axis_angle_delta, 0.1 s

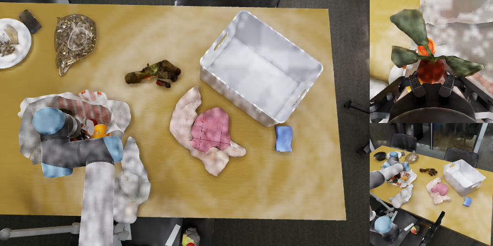R 491 315 73, 2 10 -99, 66 75 9, 65. Camera 420 -98 1050, 17 2 -99, 16 -99 1

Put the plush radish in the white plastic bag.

position: 0.1 -0.2 -0.7; rotation: -0.31 0.74 -0.59 0.5; gripper: 2.5
